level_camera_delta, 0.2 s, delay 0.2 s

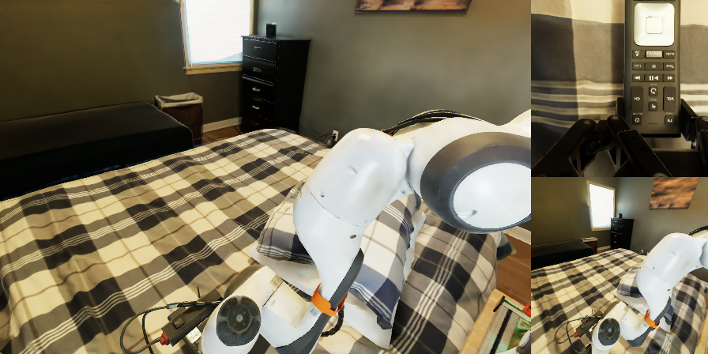R -101 717 308, -24 94 25, 70 -1 71, 50. Camera 768, 3 52 85, 100 -5 0

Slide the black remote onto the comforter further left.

R496502500499498500460
